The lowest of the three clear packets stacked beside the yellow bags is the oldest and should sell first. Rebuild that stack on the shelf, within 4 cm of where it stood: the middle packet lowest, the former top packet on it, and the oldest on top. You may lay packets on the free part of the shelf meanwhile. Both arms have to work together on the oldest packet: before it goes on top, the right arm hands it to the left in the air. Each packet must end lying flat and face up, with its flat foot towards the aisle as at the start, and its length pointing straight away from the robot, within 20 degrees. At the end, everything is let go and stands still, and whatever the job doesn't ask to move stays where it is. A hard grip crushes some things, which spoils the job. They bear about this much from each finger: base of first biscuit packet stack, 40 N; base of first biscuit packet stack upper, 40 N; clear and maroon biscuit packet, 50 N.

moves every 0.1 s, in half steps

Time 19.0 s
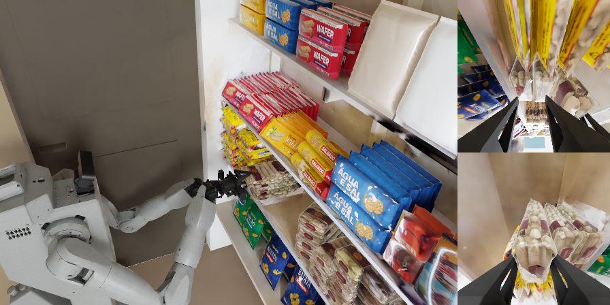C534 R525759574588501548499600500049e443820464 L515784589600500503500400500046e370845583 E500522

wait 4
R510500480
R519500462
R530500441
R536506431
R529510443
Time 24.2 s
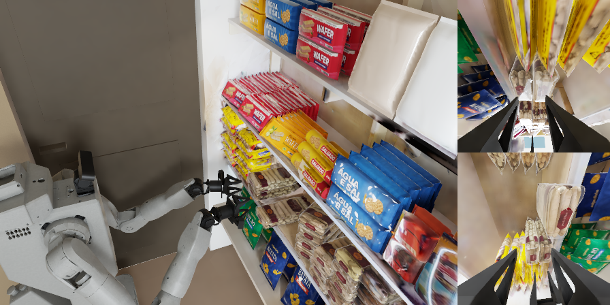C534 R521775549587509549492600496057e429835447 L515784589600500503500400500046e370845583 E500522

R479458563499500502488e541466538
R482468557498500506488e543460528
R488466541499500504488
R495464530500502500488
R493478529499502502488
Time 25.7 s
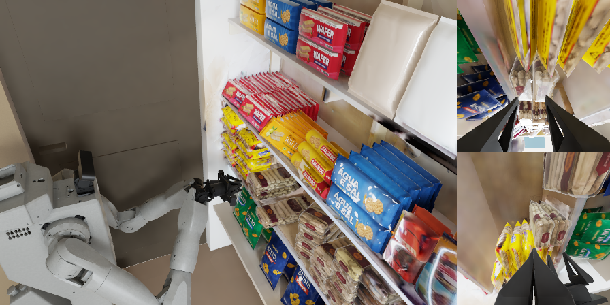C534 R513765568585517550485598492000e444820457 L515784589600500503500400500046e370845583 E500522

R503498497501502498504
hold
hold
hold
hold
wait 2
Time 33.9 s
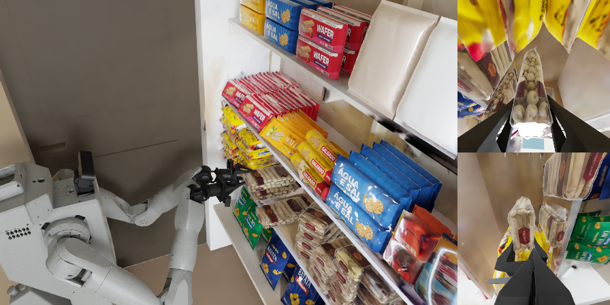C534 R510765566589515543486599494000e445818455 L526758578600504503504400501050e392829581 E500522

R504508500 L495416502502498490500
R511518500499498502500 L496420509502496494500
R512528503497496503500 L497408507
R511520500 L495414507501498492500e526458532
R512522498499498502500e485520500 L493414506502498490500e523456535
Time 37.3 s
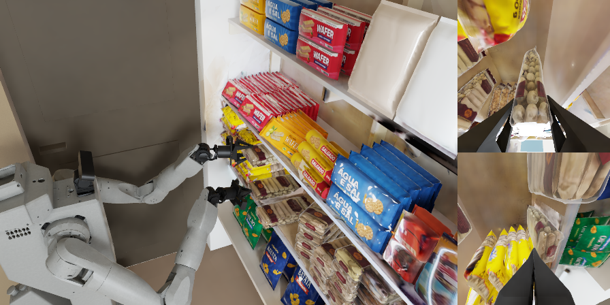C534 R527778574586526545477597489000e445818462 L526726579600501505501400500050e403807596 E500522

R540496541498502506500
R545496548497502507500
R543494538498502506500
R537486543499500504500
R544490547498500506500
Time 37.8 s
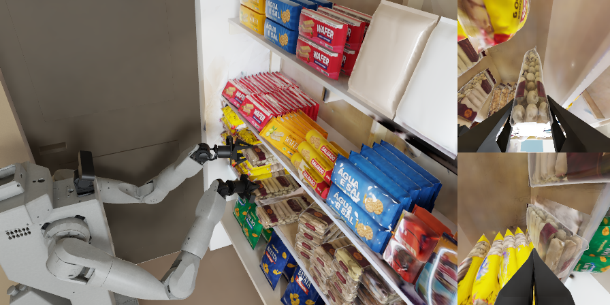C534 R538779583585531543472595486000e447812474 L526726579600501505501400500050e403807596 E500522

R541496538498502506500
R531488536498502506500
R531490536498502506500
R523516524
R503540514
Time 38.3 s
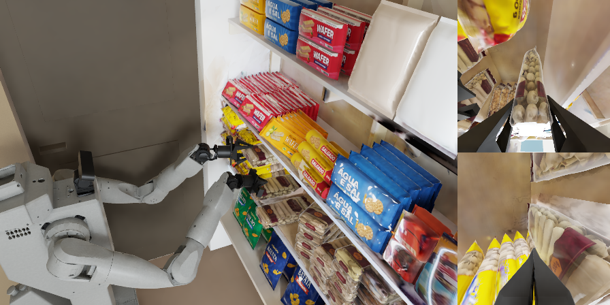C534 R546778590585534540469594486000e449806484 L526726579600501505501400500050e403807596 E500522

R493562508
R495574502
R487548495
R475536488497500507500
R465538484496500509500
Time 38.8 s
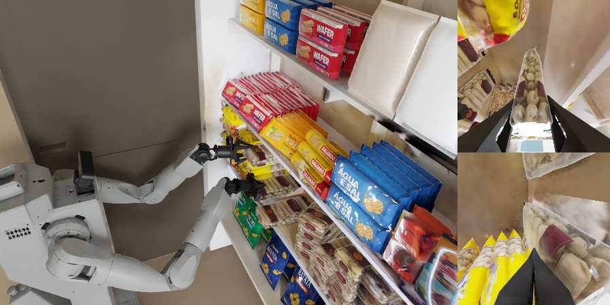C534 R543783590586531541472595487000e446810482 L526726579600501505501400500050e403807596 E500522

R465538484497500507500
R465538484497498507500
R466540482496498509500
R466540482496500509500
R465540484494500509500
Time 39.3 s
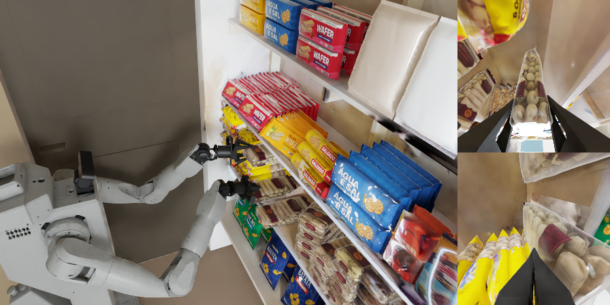C534 R536783586586531541472595488000e446813476 L526726579600501505501400500050e403807596 E500522

R476512490494500509500
R486484497496500509500
R486468492497500507500
R481454488
R464460483503498493500
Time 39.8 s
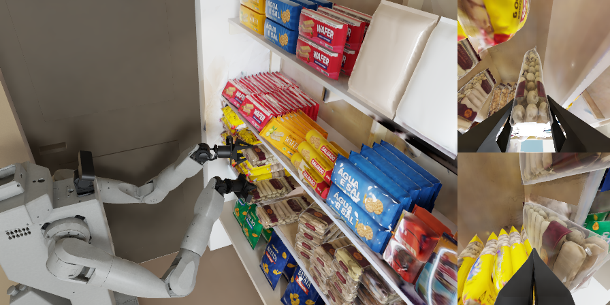C534 R532779583584535541468593485000e447812474 L526726579600501505501400500050e403807596 E500522

R450474480507498488500
R440494478508498486500
R437510479505500487500
R435512479506500485500e482534454
R437506479508498484500
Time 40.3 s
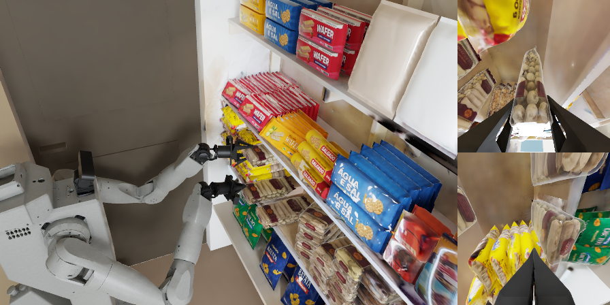C534 R518776579588521543481598491000e444818465 L526726579600501505501400500050e403807596 E500522

R446504479508498486500
R455510482504500489500
R462508487504500491500e470538490
R472508493509498482540e451556500
R476516501514496475540
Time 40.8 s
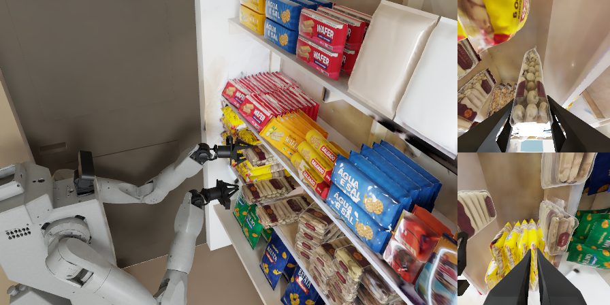C534 R510774574590503543497600499021e437827460 L526726579600501505501400500050e403807596 E500522

R480534507507496488540
R487540506500498500540e455542515
R496518500500500500540e459536522
R496512500504500501533
R489526511501498503516
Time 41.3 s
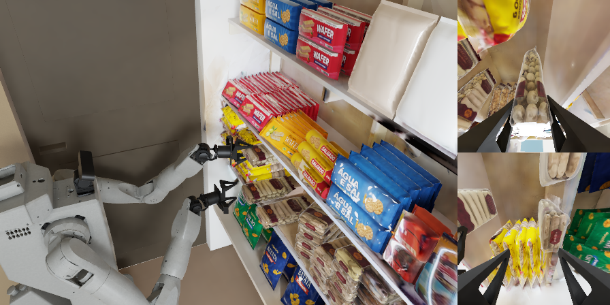C534 R508780575590499544500600501087e429836463 L526726579600501505501400500050e403807596 E500522

R494518504499498502506
R497506501e479516515
Re481514516
R494506504
R490510509
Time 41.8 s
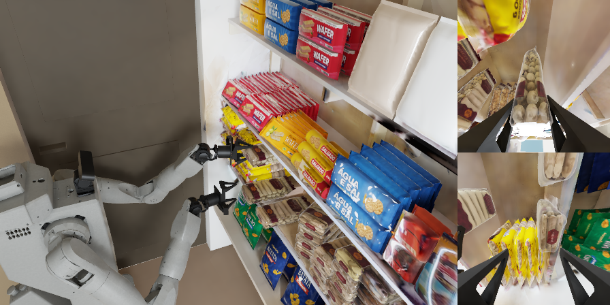C534 R508781574590499544501600501089e426838464 L526726579600501505501400500050e403807596 E500522

R497504503
hold
hold
R513514494500496500500
R528526490500492500500
R546538482500490500500
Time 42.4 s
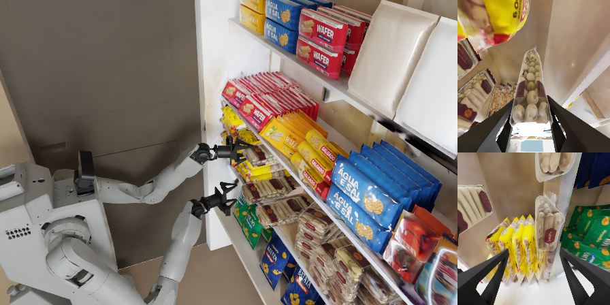C534 R510783575587499549500600501089e425839463 L526726579600501505501400500050e403807596 E500522

R556548477497492501500
R561542492497492501494
R561530509500490500494
R554512521500490500488
R543496528500490500488
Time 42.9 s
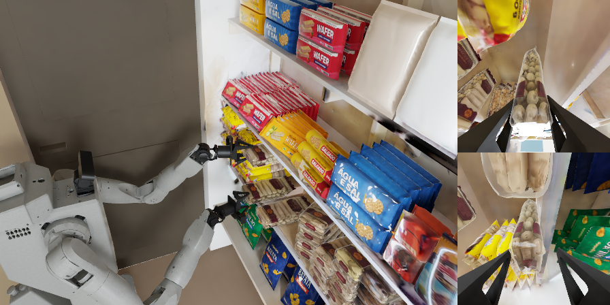C534 R524793575583501556499600499076e426838460 L526726579600501505501400500050e403807596 E500522

R523486518501494498488
R510486508501498498488
R504494501501500498488
R500496500501500498488
R500498500500500500488
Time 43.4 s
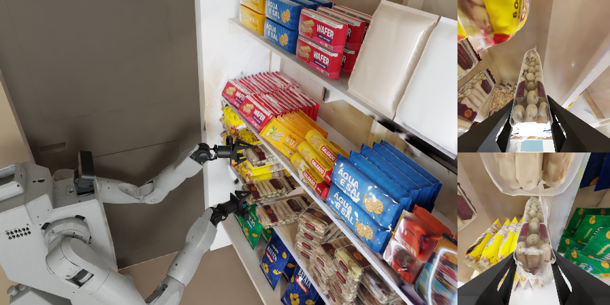C534 R526790577582499558501600501053e428836462 L526726579600501505501400500050e403807596 E500522

R500500500500500500488
R500500500500500500488
R500500500500500500488
R500498500500500500494
R500500500500500500494
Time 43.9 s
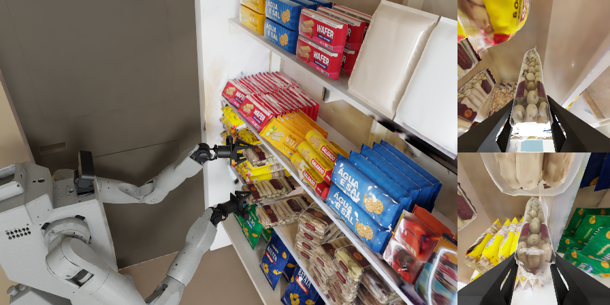C534 R526791577582499558500600500050e428836462 L526726579600501505501400500050e403807596 E500522

R502480494500498500494
R504460489500500500504
R507432481
R510406474
R520392450505500493500
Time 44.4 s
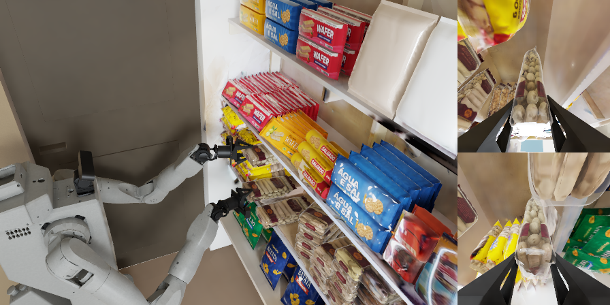C534 R527783574581504559496600498050e431833461 L526726579600501505501400500050e403807596 E500522

R527392431506500491500
R529428421503502493500
R528462423
R521480435
R522484433e490508470
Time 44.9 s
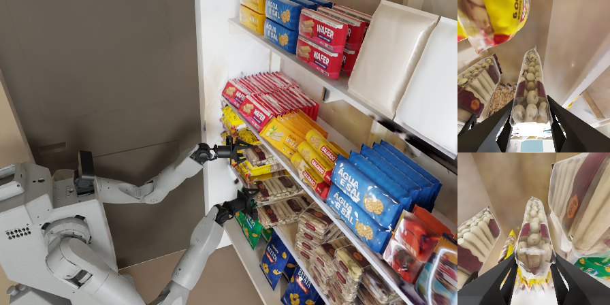C534 R534771556581502558498600499050e435830452 L526726579600501505501400500050e403807596 E500522

R522484429e487510473
R519482435
R512484449
R515484452
R514480454e491510496
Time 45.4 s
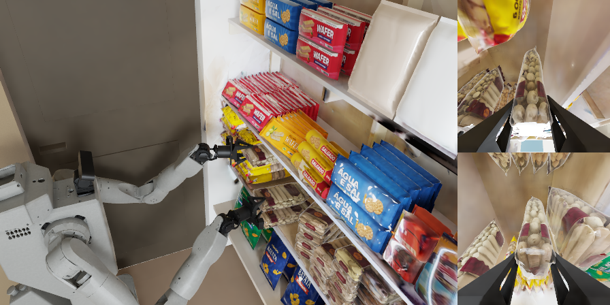C534 R539771542581503558497600499050e433831446 L526726579600501505501400500050e403807596 E500522

R510482463e488514508
R504486480
R497490492
R501486487
R503482482e492508514
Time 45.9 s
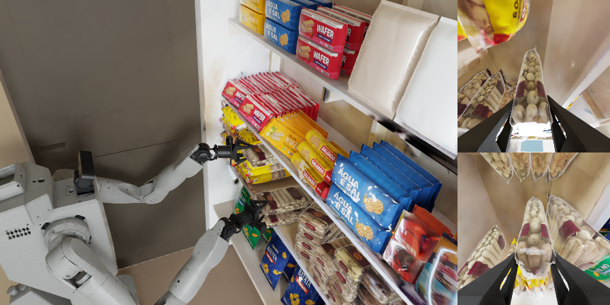C534 R541771537581503558497600499050e431833446 L526726579600501505501400500050e403807596 E500522

R504480480e491510518
R503484486
R498486495
R498488493
R500484494e498502506
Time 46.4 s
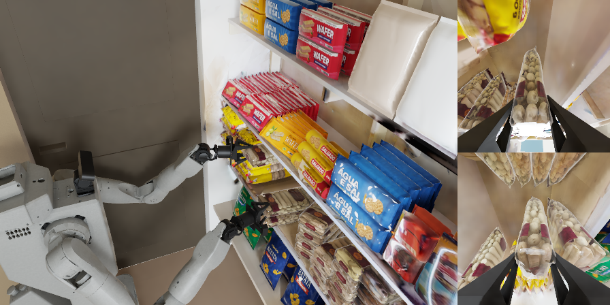C534 R542770534581503558498600499050e430834448 L526726579600501505501400500050e403807596 E500522

R499484497e499502508
R499484497
R496486500
R498486499
R498488499
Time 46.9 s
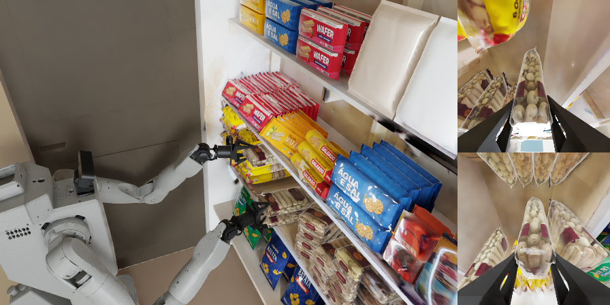C534 R542769534581501558498600500050e430834448 L526726579600501505501400500050e403807596 E500522

R499492497
R499492497
R501494498
hold
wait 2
L500522500
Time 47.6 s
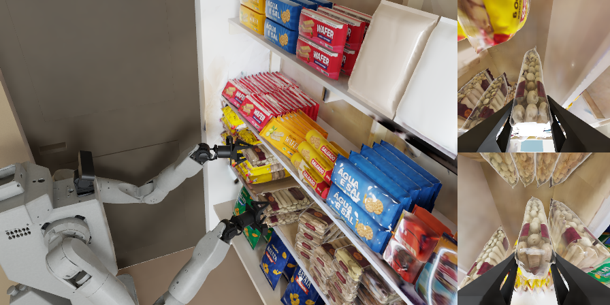C534 R542768534581501558499600500050e430834448 L526726579600501505501400500050e402808596 E500522

L501544503
L500568504
L502590505e460542519
L500582504e461536523
L499578508
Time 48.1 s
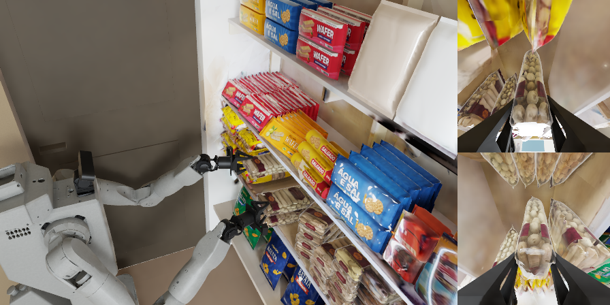C534 R542768534582501558499600500050e430834448 L526743579600502505502400500050e396816599 E500522

L497568512
L497572507
L498582506
L497584507
L496584509
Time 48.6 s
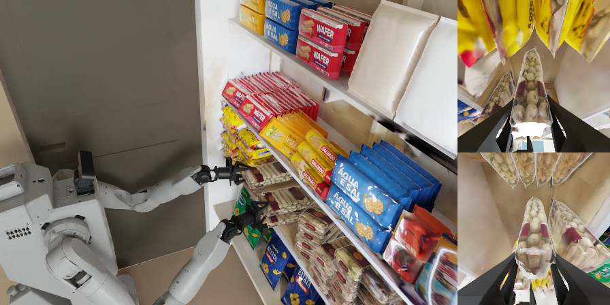C534 R542768534582501558499600500050e430834448 L525759581600501505501400501050e387825598 E500522

L496580509
L494580510
L496580511
L495584513
L495584513
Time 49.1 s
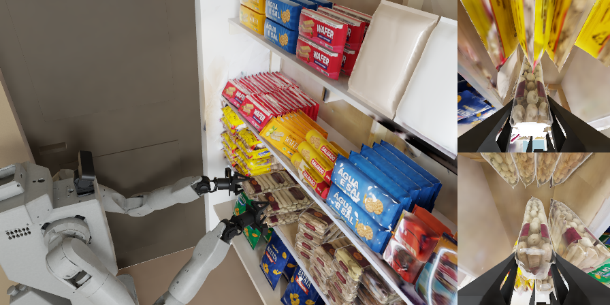C534 R542768534582501558499600500050e430834448 L524777584600500505500400500050e379833598 E500522

L495576513
L496570511
L496562509
L498546506
L499534502
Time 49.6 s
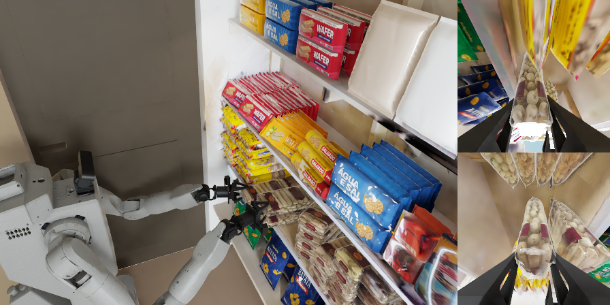C534 R542768534582501558499600500050e430834448 L523790586600500505500400500050e372838598 E500522

L500516500499500502530
L501514498499500502530
L501514498499500504521
L501514498
L503512499
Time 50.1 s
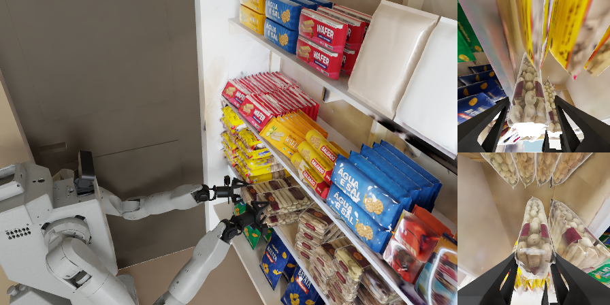C534 R542768534582501558499600500050e430834448 L523790586600499505499400500079e372838598 E500522

L503512499
L501510498
L481506493
L463504485
L445504481500490500500
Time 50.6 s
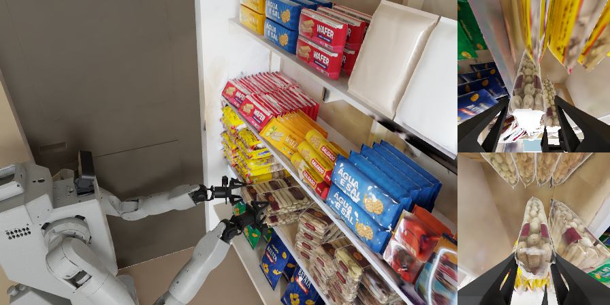C534 R542768534582501558499600500050e430834448 L519789585600499507499400501079e370839597 E500522

L438510484502478501500
L453488451500468500500
L470466417499464502500
L495446436498480499500
L511426468499498493500
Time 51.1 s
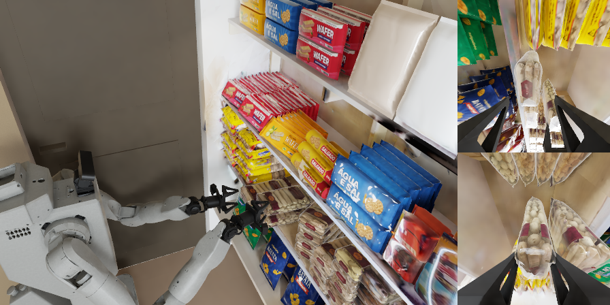C534 R542768534581501558499600500050e430834448 L511786572596502528502400500079e371842590 E500522

L523450513e532484489
L530482527e522488494
L538504513
L542506504
L528500500
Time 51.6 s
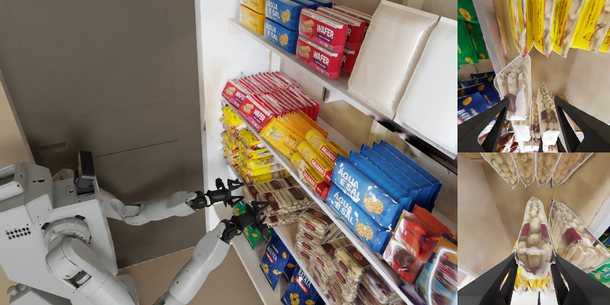C534 R542768533582501558499600500050e430834448 L518782578595500530501400499079e377839589 E500522

L526494504
L528498505
L530498505
L520498504
L516498502
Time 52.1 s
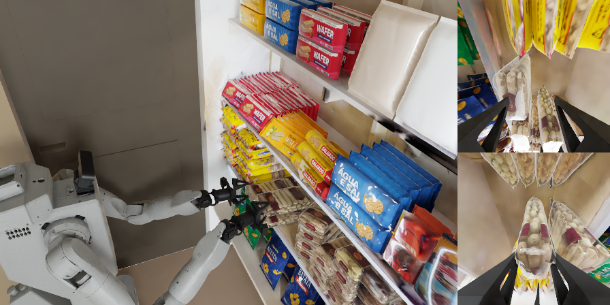C534 R542768533582501558499600500050e430834448 L523782579595500530500400499079e380837588 E500522

L516498502
L516498502
L516498502
L516498502
L514498501
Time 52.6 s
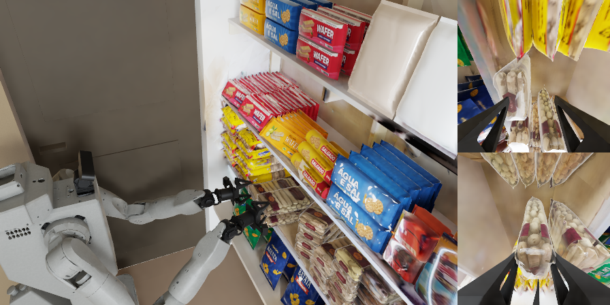C534 R542768533582501558499600500050e430834448 L526782580595500530500400499079e382835587 E500522

L509498499
L505498498
L503498497
hold
hold
R500502500500498500506 L481498493
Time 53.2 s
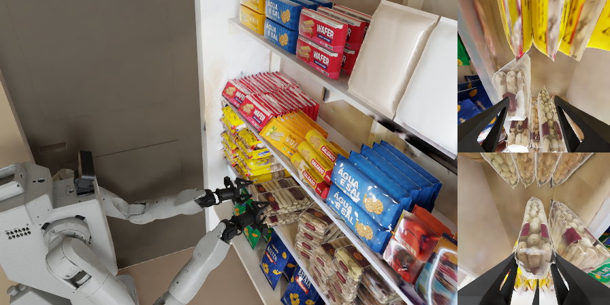C534 R542768534582501558499600500050e430834448 L527782580596500530500400499079e383835587 E500522

L463498485
R492494520 L442488479500506500511
R484486541e501502537 L433490478499510502511
R483484536e501502535 L454498492502506501506
R478482545 L459484488502506501500
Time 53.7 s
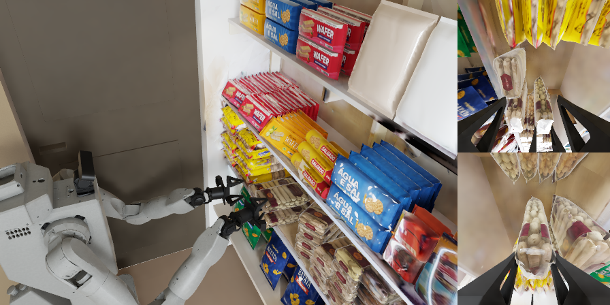C534 R540767539581500558499600500050e430834453 L516777575597500524500400500089e378838590 E500522

R478484550500496500500 L456470481499508502500
R484482541 L455460478501510498500
R484478541 L481456484501508498500
R485484539500498500500 L503464493501508503500
R484488537 L510464495501506503500
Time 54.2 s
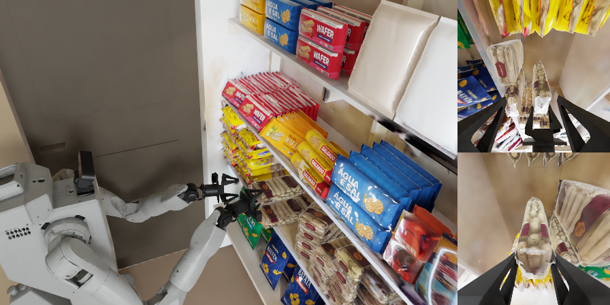C534 R536763549580500560500600500050e432833458 L511769569599501516501400500089e378837592 E500522

R488488532 L508454497501504496500
R493492517 L503476497
R494492515e510490497 L505492498500504500500e506486517
R494496515e511490494 L505494498e506486522
R494492515500498500500 L506490502501504503500
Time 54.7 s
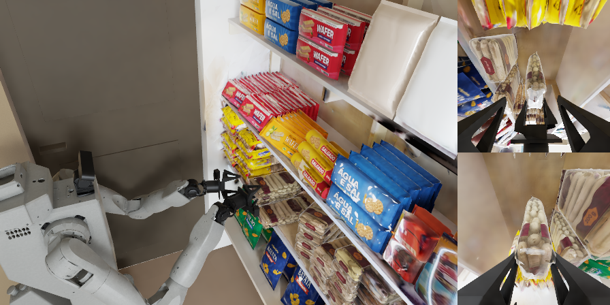C534 R533762554580501560499600500050e433831460 L512764567599500512500400501089e382833594 E500522

R496492511 L503484508
R496492511 L503488508500502500500
R493494517 L505492504
R493496517 L506494500500504500500
R496498511 L504496501e502490518
